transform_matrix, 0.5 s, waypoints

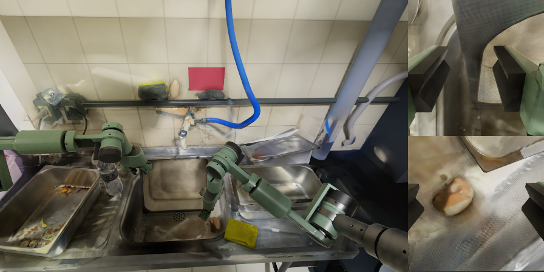R 574 -47 122, 30 -2 -95, 80 -54 26, 74. L 686 264 204, 37 2 -93, 7 -100 1, 36. Base. Camera 99 0 836, 80 -1 -59, 0 -100 2
right matrix: 0.516 0.804 0.296 0.574 0.844 -0.535 -0.019 -0.047 0.143 0.260 -0.955 0.122; gripper: 0.074
left matrix: 0.925 0.066 0.374 0.686 0.064 -0.998 0.018 0.264 0.375 0.008 -0.927 0.204; gripper: 0.036
base: 0.000 0.000 0.000

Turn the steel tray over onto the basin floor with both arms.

right matrix: 0.290 0.956 0.040 0.552 0.954 -0.286 -0.085 -0.062 -0.070 0.062 -0.996 0.047; gripper: 0.075
left matrix: 0.925 0.067 0.374 0.686 0.065 -0.998 0.018 0.264 0.374 0.008 -0.927 0.204; gripper: 0.038
